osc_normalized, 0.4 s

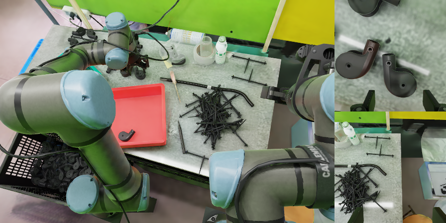R 367 -287 412, 46 1 -89, 1 -100 0, 88. L 551 288 52, -2 0 -100, 39 -92 -1, 65. Camera 62 -150 957, 33 24 -91, 29 -95 -15

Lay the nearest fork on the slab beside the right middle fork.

[0.000, 0.000, 0.000, 0.000, 0.000, 0.000, -1.00, -0.529, -0.095, 0.368, -0.021, 0.202, -0.334, -0.49]
